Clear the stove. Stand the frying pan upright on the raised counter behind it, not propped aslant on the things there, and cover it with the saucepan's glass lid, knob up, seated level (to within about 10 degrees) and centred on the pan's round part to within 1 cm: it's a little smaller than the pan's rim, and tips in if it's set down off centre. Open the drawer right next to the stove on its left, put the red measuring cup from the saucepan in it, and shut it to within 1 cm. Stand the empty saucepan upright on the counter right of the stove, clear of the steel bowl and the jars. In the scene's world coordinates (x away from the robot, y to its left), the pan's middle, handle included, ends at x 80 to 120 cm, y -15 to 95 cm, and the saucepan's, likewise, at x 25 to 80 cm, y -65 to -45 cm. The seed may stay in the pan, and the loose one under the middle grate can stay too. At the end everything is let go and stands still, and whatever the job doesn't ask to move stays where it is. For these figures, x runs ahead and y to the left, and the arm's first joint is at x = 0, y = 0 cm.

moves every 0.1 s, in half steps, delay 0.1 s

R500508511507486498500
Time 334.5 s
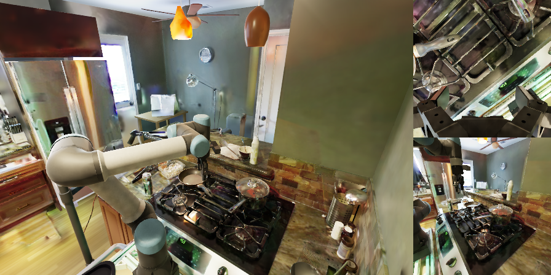C522 R496636455499600501525501403085

R501514524513474494500
R501526541523454490500
R500532551528442487500
R499540559533432487494
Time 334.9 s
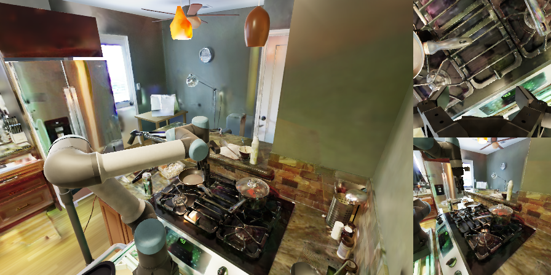C522 R497638460503599511543509410085

R499540559533430487494
R501542560534430485492
R499540559534430485500
R499542559534432485495
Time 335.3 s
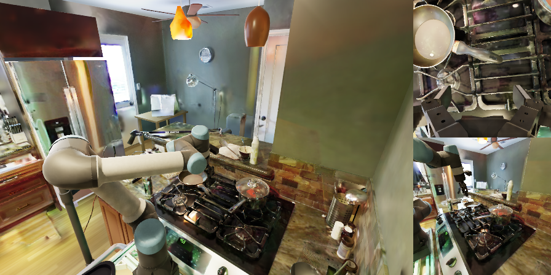C522 R497645471502594533579519441078

R499540559533432487500
R499542559533430487495
R499542559533430487500
R499542559535430488500
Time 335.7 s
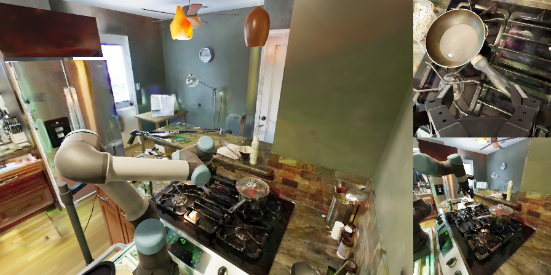C522 R497652483491585551597519485073

R499542559535432488500
R497540557533432487500
R497538552531436486500
R497530542525448490494
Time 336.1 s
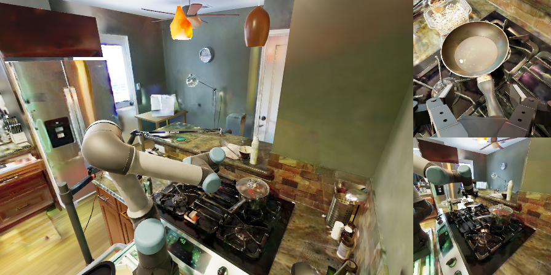C522 R497659494473575561595508531071

R498524533520462493494
R498512516510480497495
R497506507503492499500
hold
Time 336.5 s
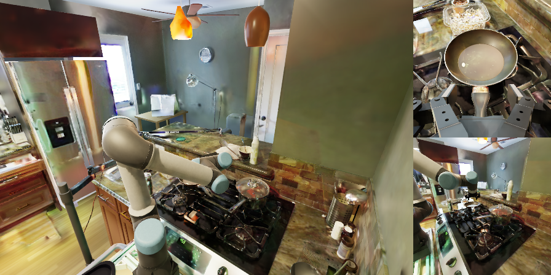C522 R497662499463569562586500551066

hold
hold
hold
R493522506504500501500
R489542511505500504500
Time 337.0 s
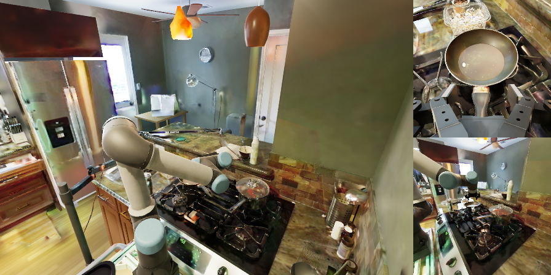C522 R497663499463570562586500551066

R485572518509500505500
R483584521510500508500
R481588523510502506500
R484582520508502507500
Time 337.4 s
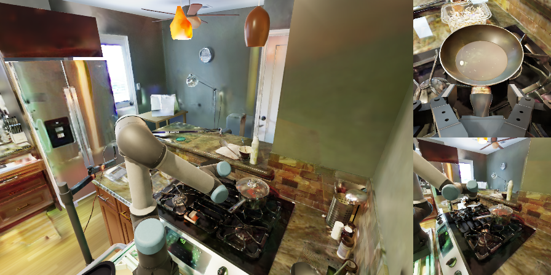C522 R494675502461565566586499551066

R486568514505500504500
R489560511
R491546507502500501494
R492542505499500502494
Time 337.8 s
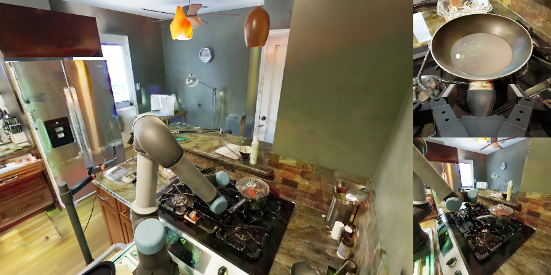C522 R493687505460562568586499551066

R495524502499500502494
R496510500
hold
hold
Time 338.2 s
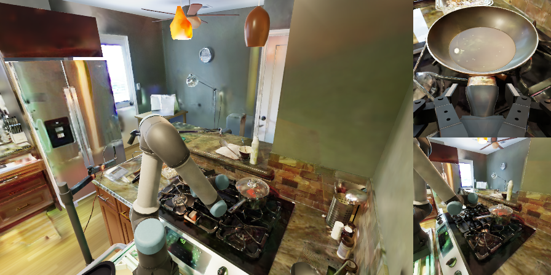C522 R492691506460562567586500551060

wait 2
R498500499500500500460
R500498500500500500460
R500498500500500500460
R500498500500500500460
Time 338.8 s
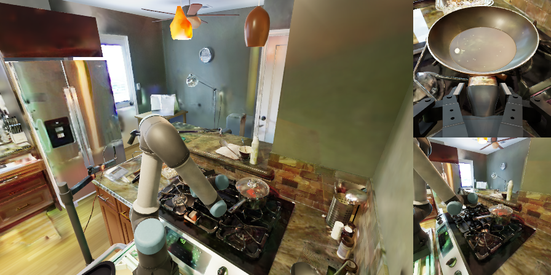C522 R492691505460562567586500551037

R500500500500500500463
R500500500500500500463
R499480504502500501463
R496460505
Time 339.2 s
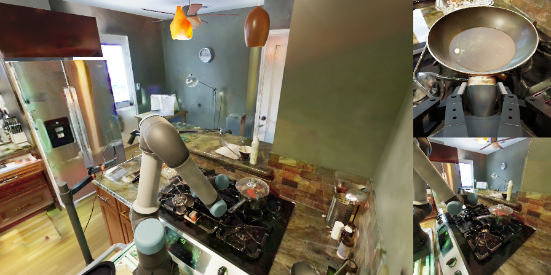C522 R492690505460562567586500551037

R494436510
R495428513502502501490
R496418522504506501490
R498414527504510501490
